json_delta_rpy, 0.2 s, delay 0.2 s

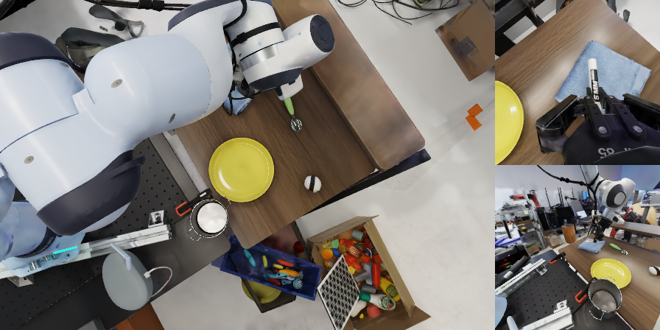R 591 102 72, -35 34 -88, 67 74 2, 16. Camera 429 -213 906, 7 12 -99, 86 -52 0

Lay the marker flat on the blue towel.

{"arm": {"position": {"x": 0.9, "y": 1.3, "z": -6.8}, "rotation": {"roll": 0.3, "pitch": 0.4, "yaw": -0.1}, "grip": 0.00}}
